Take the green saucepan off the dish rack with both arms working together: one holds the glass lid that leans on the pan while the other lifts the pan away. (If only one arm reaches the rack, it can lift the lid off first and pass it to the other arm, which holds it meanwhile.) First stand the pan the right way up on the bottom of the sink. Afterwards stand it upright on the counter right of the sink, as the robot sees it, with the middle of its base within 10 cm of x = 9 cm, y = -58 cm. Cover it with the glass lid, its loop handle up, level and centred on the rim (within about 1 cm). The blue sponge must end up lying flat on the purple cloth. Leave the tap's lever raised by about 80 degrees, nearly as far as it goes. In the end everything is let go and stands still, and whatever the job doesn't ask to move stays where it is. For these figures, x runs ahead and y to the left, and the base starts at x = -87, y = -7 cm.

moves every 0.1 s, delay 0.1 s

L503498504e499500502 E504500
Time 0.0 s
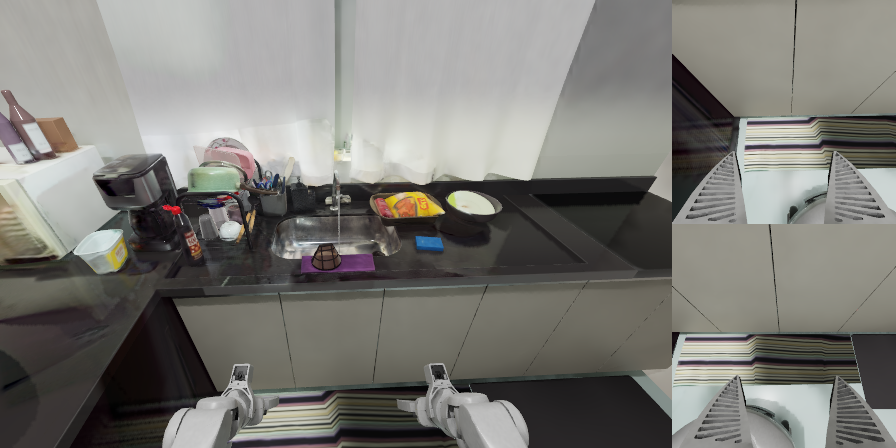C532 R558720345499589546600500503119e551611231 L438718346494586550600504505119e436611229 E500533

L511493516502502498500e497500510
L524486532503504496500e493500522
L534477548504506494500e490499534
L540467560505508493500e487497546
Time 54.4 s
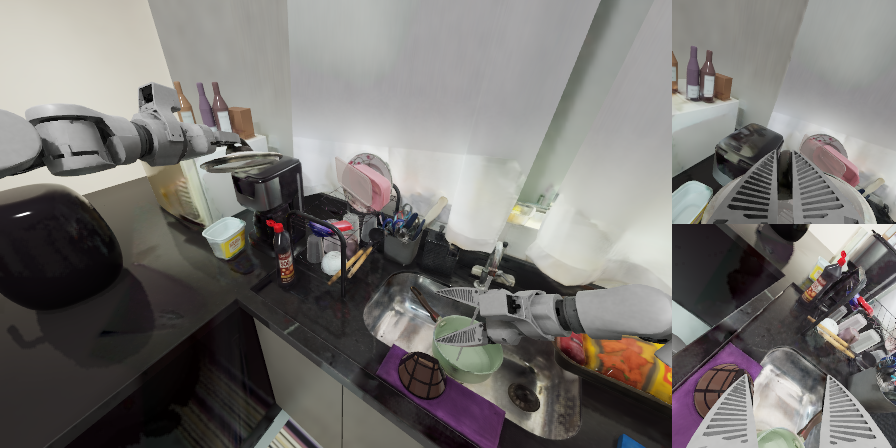C533 R567642351447569550521454586099e621580223 L437550419529526592594473479016e380529261 E500533

R610569436474523498500e510472472
R620565419472525497500e511467472
R573541442481515498500e507478483
R572532438482515499500e507477486
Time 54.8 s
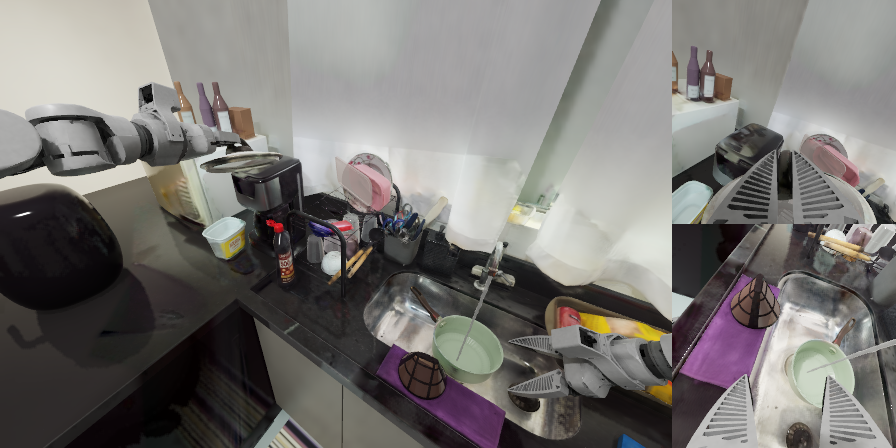C533 R608664330463585539544479587099e625570214 L437550419529526592594473479016e380529261 E500533

R592524426481521498500e508470485
R604521412479524497500e509465483
R585513418482520498500e507469488
R564504436486515498500e506476493
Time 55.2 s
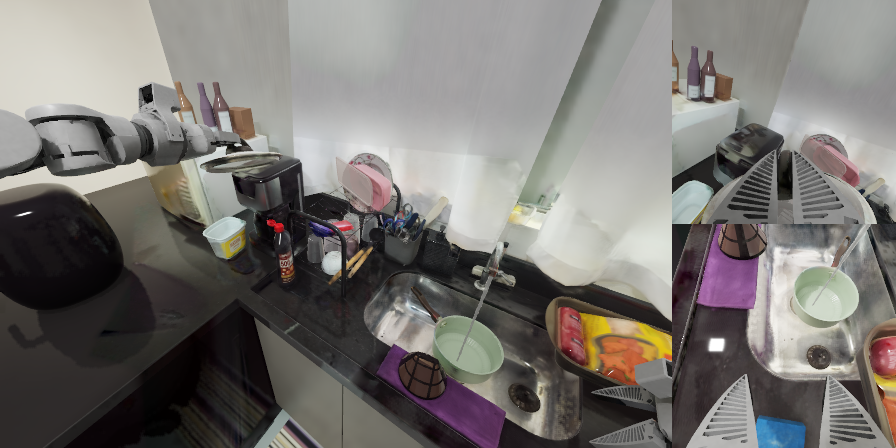C533 R644669304475593527567496574099e628561210 L437550419529526592594473479016e380529261 E500533

R538501459491510498500e504484496
R514501481496505499500e501492497
R503501493
R501499498
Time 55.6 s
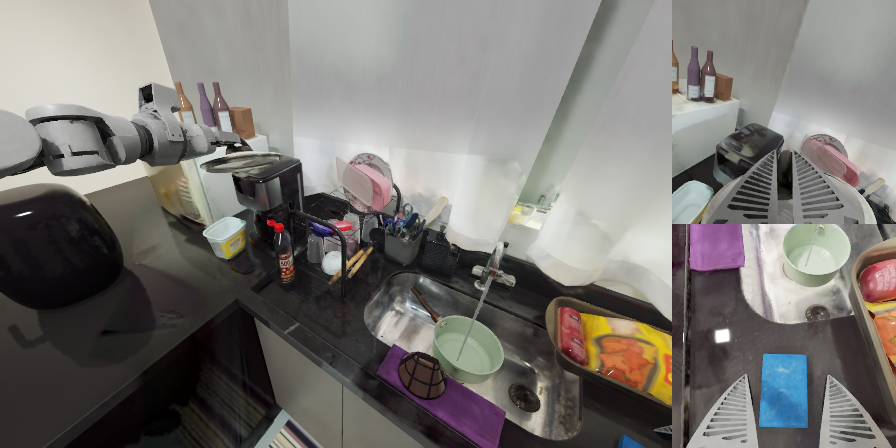C533 R654670295479595522573500568099e629556209 L437550419529526592594473479016e380529261 E500533

hold
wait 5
R500504499
R500509499
R500510499
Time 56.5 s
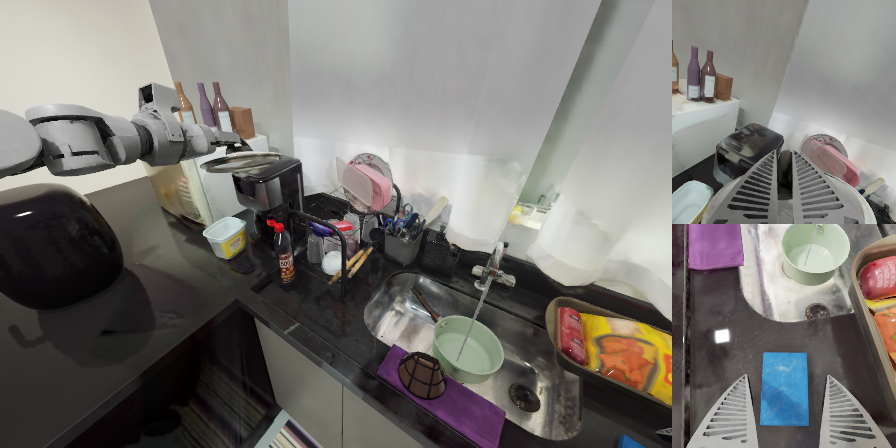C533 R654672293479595522574501568099e629556209 L437550419529526592594473479016e380529261 E500533

R500507502
R499507502
R499506502
R500505503
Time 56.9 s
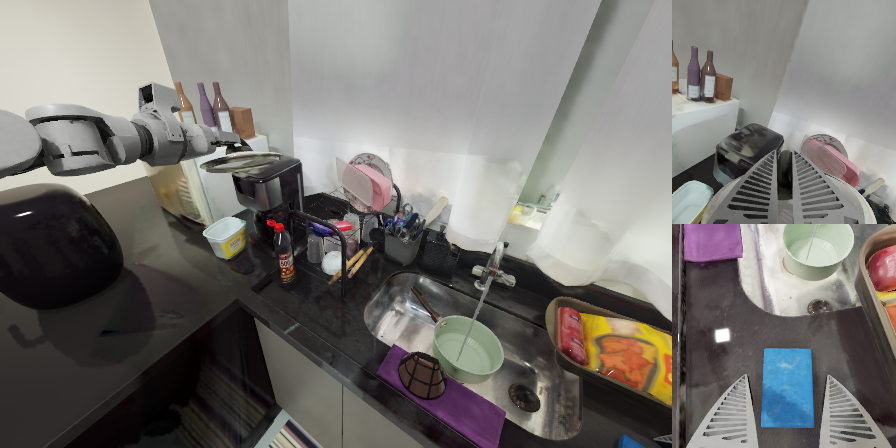C533 R654675293479595522574501568099e629557209 L437550419529526592594473479016e380529261 E500533

R500505502501500501500
R500504502
R500503503
R500503503
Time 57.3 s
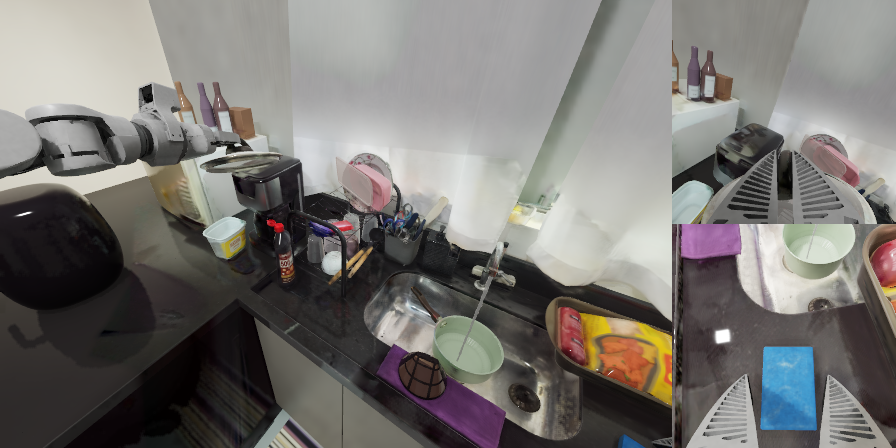C533 R654677292479595522574501567099e629558210 L437550419529526592594473479016e380529261 E500533

R499503502
R499502502
R499502502
R500502502
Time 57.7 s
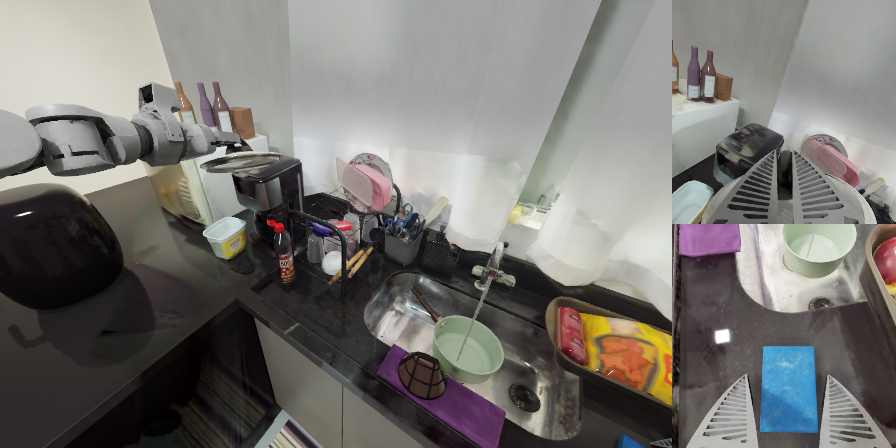C533 R654678292479595522574501567099e629558210 L437550419529526592594473479016e380529261 E500533

R500502503
R500502503
R500501502
R499501502
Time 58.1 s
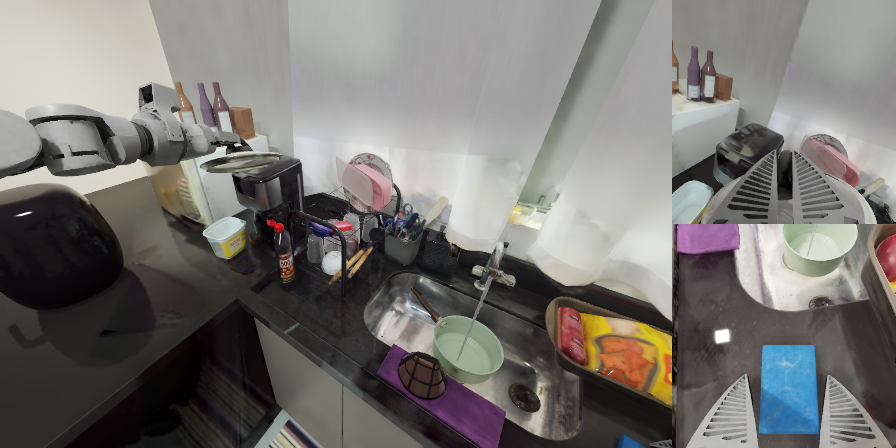C533 R654679292479595522574501567099e629559211 L437550419529526592594473479016e380529261 E500533

R499502502
R499502502
R500501502500500500500
R500501502
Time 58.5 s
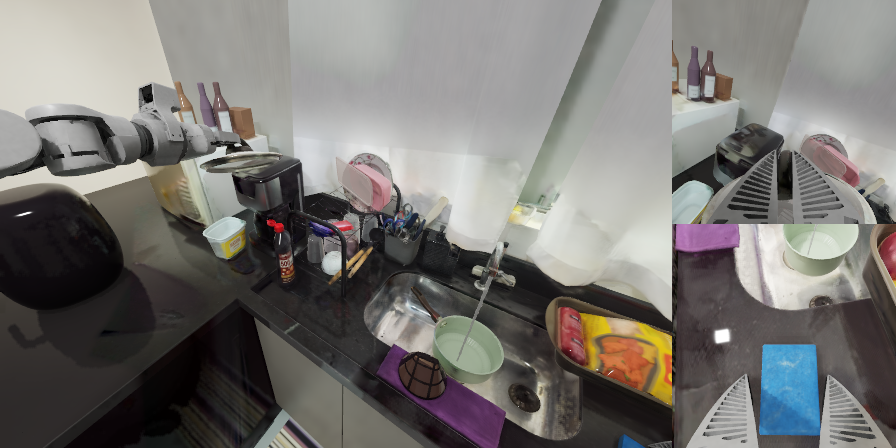C533 R654680292479595522574501567099e629559211 L437550419529526592594473479016e380529261 E500533

R500502502
R501502501
hold
hold
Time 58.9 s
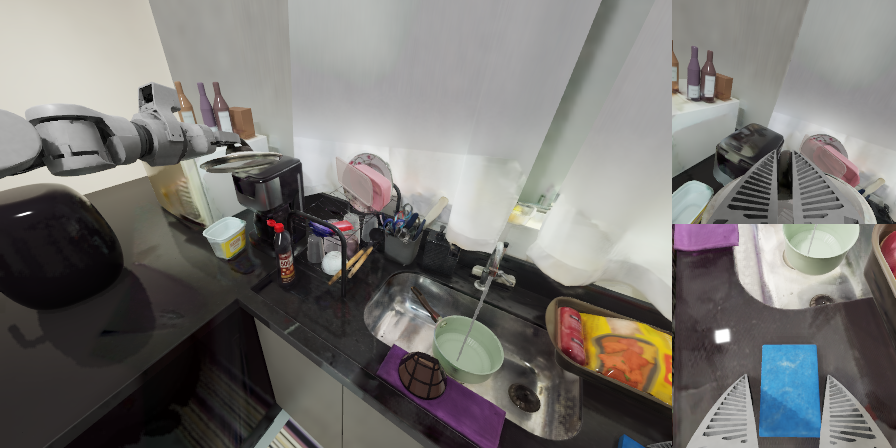C533 R654681292479595522574501567099e629559211 L437550419529526592594473479016e380529261 E500533

R500500502
R500500502
R499499502
hold
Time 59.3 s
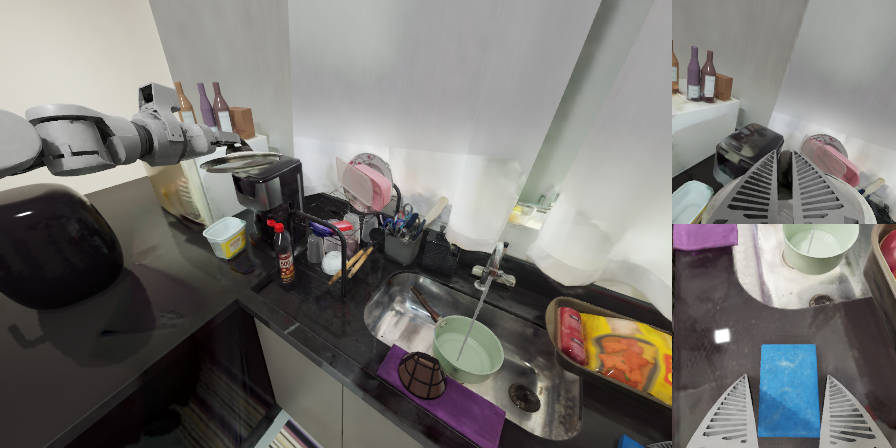C533 R654681292479595522574501567099e629560211 L437550419529526592594473479016e380529261 E500533

hold
hold
R500499500500500500464
R500500500500500500464
R499500499500500500481
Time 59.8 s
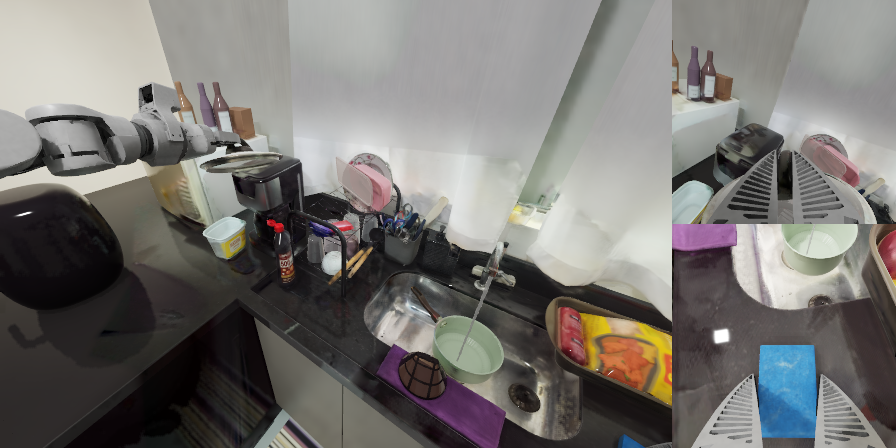C533 R655681293479595522574500567064e629559211 L437550419529526592594473479016e380529261 E500533

R498500498
R499500498
R500501497
R501495497
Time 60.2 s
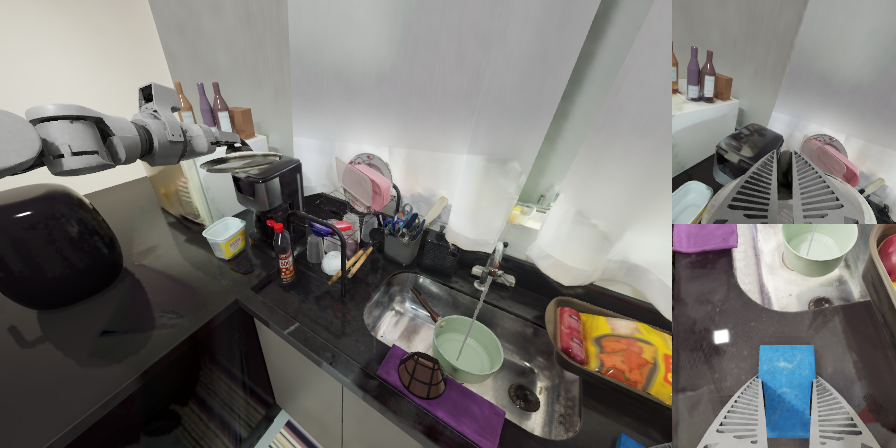C533 R654681293479595522574501567065e629559211 L437550419529526592594473479016e380529261 E500533

R501488498
R500486497
R500489495
R500489495
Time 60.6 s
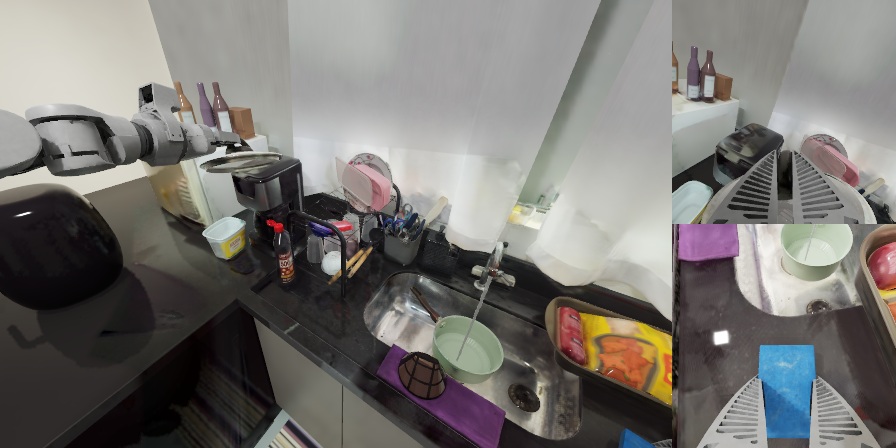C533 R654676294479595523574501567065e629558210 L437550419529526592594473479016e380529261 E500533

R500487496
R500486496
R500486496
R501486496
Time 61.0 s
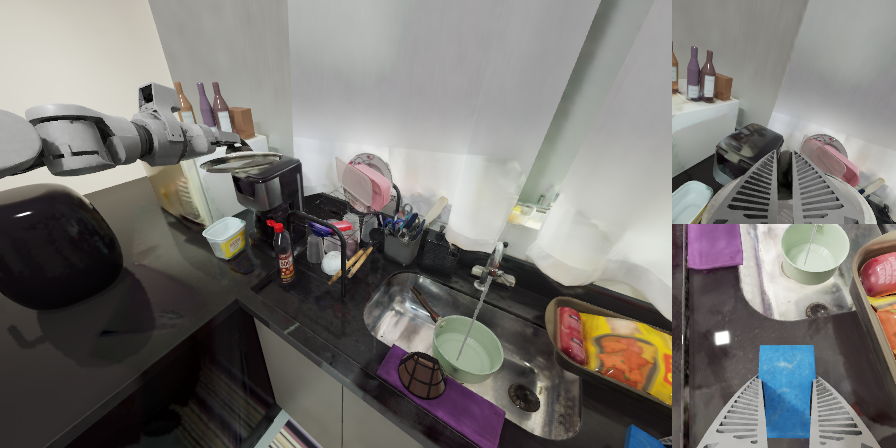C533 R654670294479595523574500567065e629556208 L437550419529526592594473479016e380529261 E500533

R501486496
R500488496
R500494496
R501499496
